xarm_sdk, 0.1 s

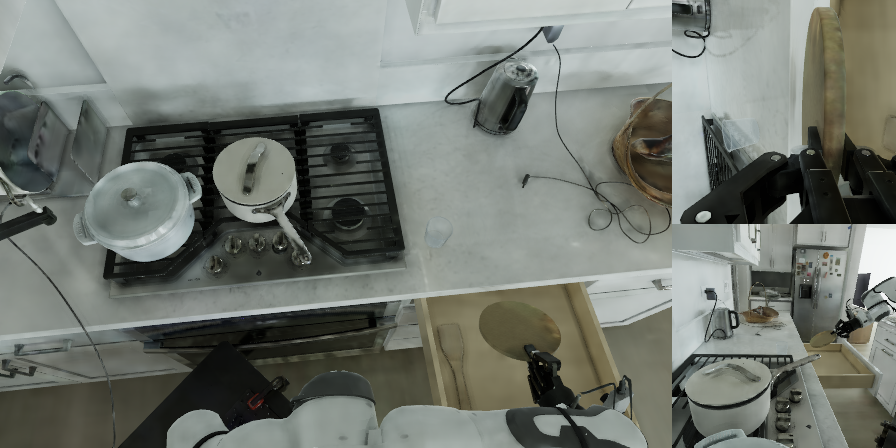R 606 -348 77, 63 60 -49, -35 -35 -87, 13. Camera 195 -135 1050, 35 29 -89, 64 -77 0
arm.set_servo_cartesian([605.7, -348.4, 76.8, -119.5, -0.5, -46.3])
arm.set_gripper_position(122)

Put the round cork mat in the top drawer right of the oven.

arm.set_servo_cartesian([614.5, -379.7, 72.7, -119.9, 0.0, -44.3])
arm.set_gripper_position(0)
